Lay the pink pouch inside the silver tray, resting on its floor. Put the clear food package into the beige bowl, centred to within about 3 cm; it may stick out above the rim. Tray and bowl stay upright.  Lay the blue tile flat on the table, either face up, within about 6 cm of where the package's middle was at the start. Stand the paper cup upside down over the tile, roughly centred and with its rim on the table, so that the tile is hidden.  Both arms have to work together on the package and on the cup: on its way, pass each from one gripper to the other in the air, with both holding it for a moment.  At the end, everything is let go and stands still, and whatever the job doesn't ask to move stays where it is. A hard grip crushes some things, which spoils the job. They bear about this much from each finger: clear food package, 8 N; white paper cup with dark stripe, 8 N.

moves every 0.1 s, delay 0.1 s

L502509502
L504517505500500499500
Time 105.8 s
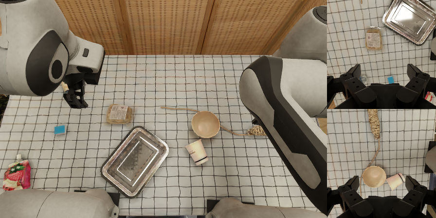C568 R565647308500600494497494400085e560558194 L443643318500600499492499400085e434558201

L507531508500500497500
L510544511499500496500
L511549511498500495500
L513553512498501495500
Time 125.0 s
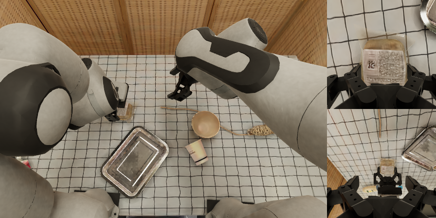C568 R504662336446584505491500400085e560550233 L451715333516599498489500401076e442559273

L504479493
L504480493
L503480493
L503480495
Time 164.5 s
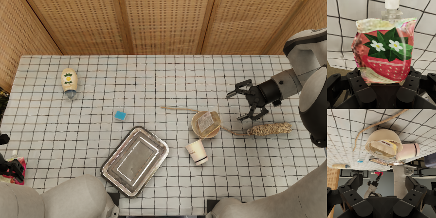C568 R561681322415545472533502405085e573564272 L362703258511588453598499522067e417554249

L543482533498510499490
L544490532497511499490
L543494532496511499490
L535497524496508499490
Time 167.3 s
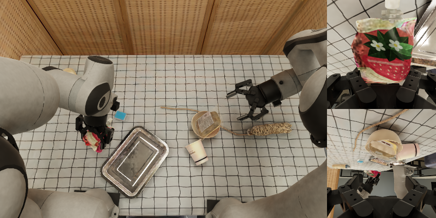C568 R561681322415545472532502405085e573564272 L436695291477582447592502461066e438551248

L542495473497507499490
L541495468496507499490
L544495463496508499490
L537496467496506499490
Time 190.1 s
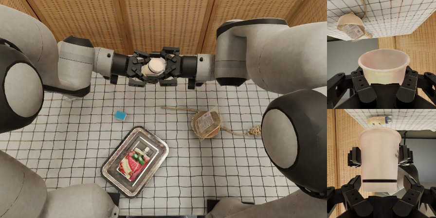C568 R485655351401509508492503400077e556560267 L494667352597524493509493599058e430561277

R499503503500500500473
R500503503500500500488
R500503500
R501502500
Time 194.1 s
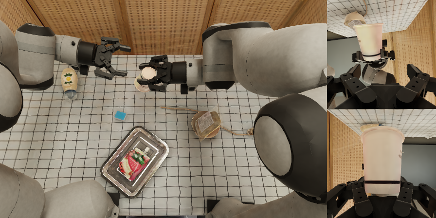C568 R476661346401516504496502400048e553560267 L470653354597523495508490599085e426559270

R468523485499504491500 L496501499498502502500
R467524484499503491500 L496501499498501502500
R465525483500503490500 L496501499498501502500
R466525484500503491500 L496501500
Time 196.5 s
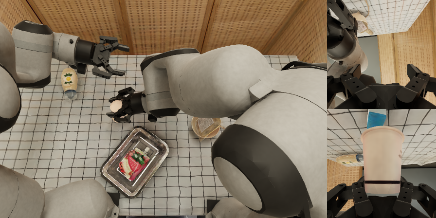C568 R448686325410544503495498400048e538563267 L468653353597525493509492599085e425558270

R492510510
R492509508
R494507506
R497504504
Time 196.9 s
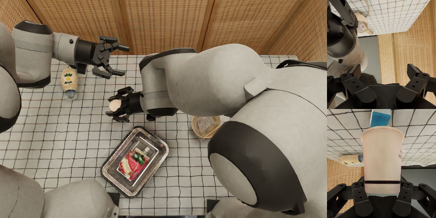C568 R446688326410544505494500400048e537564268 L468653353597525493509492599085e425558270

R499501502
R501498500
R502497499
R502496499
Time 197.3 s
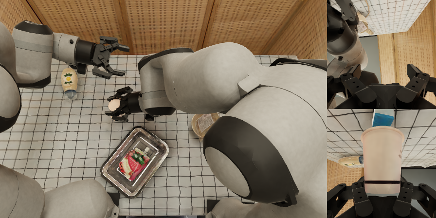C568 R445690327410544506493500400048e537566270 L468653353597525493509492599085e425558270

R502496499
R502496499
R502497499
R502497499
R502497499
R502497498
R502498498
R502499498
R503500497
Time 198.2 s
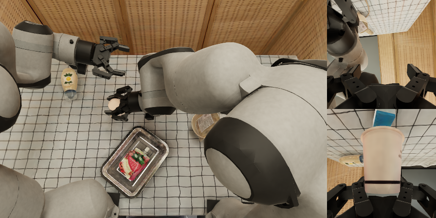C568 R445689328410544506493500400048e537565269 L468653353597525493509492599085e425558270

R502501497
R502501498
hold
hold
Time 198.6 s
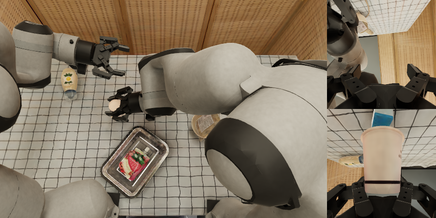C568 R445689327411544506493500400048e537565269 L468653353597525493509492599085e425558270

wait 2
R497506502499500499500
R495512503499499497500
R495519503499499497500
R494524502499499497500
R493526503
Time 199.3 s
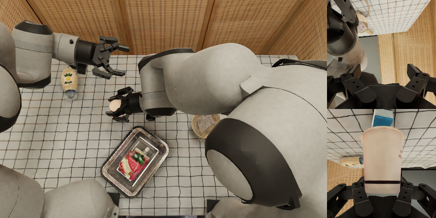C568 R446690327411545506493500400048e537565269 L468653353597525493509492599085e425558270

R492527504
R492526505
R491524506
R491521507
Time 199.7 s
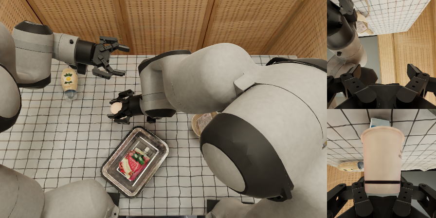C568 R446694326412547505494498400048e536567271 L468653353597525493509492599085e425558270

R493519506
R494518505
R494516505
R494515505
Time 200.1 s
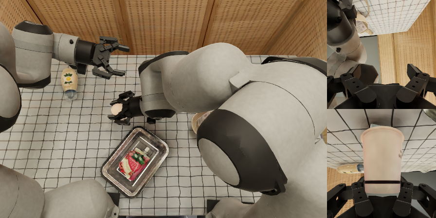C568 R446697326412547505494499400048e535568273 L468653353597525493509492599085e425558270

R494515505
R494515505
R494515505
R495515504
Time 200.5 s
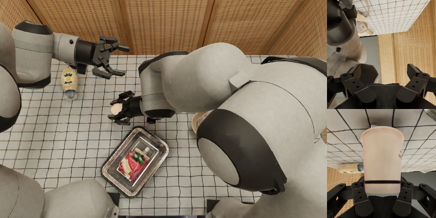C568 R446697326412547505494499400048e535569273 L468653353597525493509492599085e425558270

R496513503
R497508502
R498500502
R500496500
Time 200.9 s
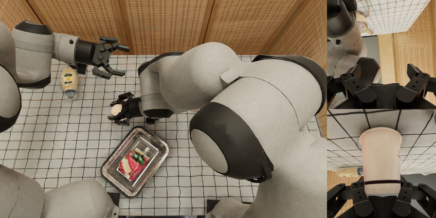C568 R445702327412547505494499400048e533572277 L468653353597525493509492599085e425558270

R502495499
R503495499
R503495499
R503495499
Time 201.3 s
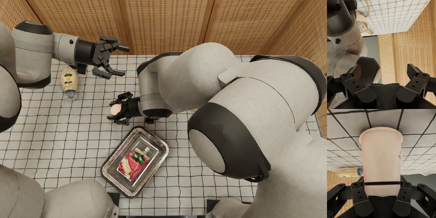C568 R444702327412547505494499400048e533572277 L468653353597525493509492599085e425558270

R503495498
R502495497
R501495496
R501496496
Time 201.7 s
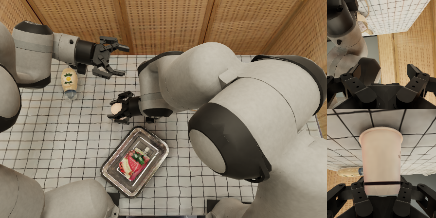C568 R445701328412547505494500400048e533572276 L468653353597525493509492599085e425558270

R501498496
R500499497
hold
hold
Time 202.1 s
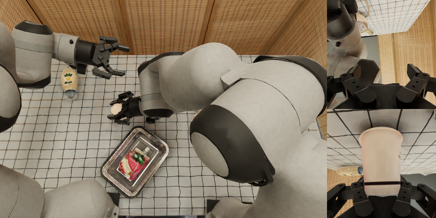C568 R445700327412547505494500400048e533571275 L468653353597525493509492599085e425558270

hold
hold
R499501500500500500537
R499501500500500500537
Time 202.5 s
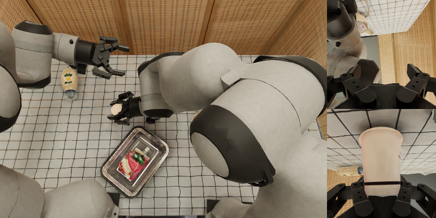C568 R445700327412547505494500400050e533571275 L468653353597525493509492599085e425558270

R499501501500500500534
R500501501500500500522
R500501501500500500510
hold
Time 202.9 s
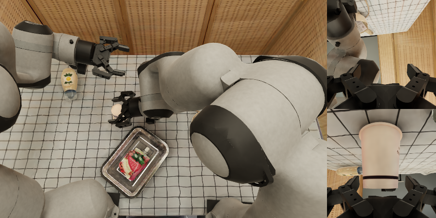C568 R445700327412547505494499400085e533571275 L468653353597525493509492599085e425558270

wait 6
R506497501
R512494500
R525487499
R538480497
R536479496
R539472493
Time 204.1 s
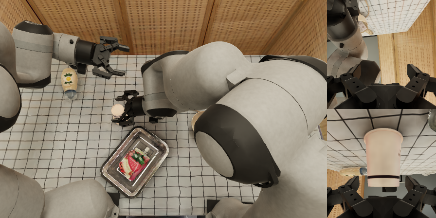C568 R450699328413548506493500400085e535569274 L468653353597525493509492599085e425558270

R539466491
R537460489
R534455489
R527458489
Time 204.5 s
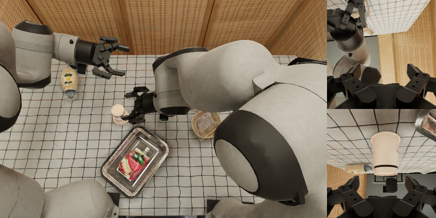C568 R460692329413549507492500400085e541564269 L468653353597525493509492599085e425558270

R520463488
R512475488
R508485488
R505493490499498502500
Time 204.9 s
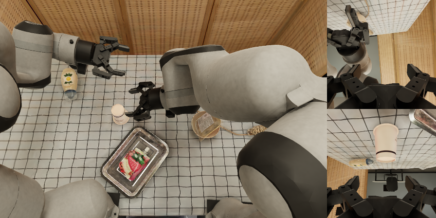C568 R465683328413548507492501400085e545558261 L468653354597525493509492599085e425558270

R504496491499498502500
R504497492499498502500
R503496493499498502500
R503496494
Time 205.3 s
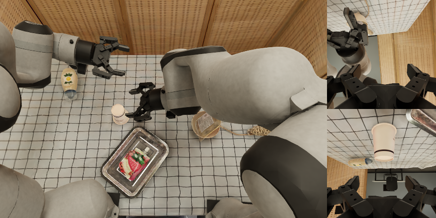C568 R465683327412548507492500400085e546558260 L468653354597525493509492599085e425558270

R504496497
R503496499
R502497500
hold
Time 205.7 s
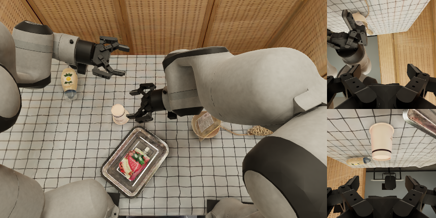C568 R466682326412547505494499400085e546557259 L468653354597525493509492599085e425558270

hold
hold
hold
hold
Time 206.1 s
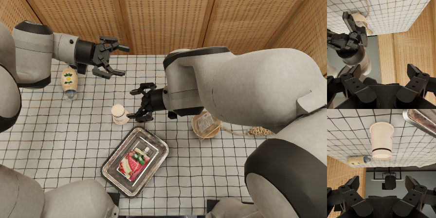C568 R466681326412547506494500400085e547557259 L468653354597525493509492599085e425558270

hold
hold
hold
hold
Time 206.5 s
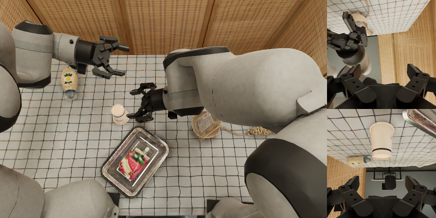C568 R466681326412547506494500400085e547557259 L468653354597525493509492599085e425558270

hold
hold
hold
hold
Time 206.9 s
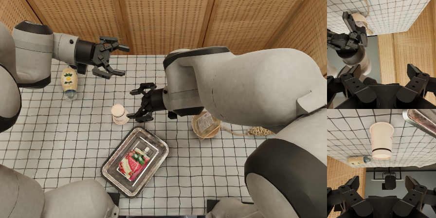C568 R466681326412547506494500400085e547557259 L468653354597525493509492599085e425558270

hold
hold
hold
hold
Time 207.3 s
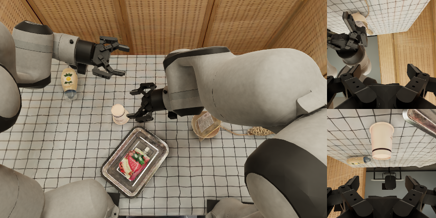C568 R466681326412547506494500400085e547557259 L468653354597525493509492599085e425558270

done
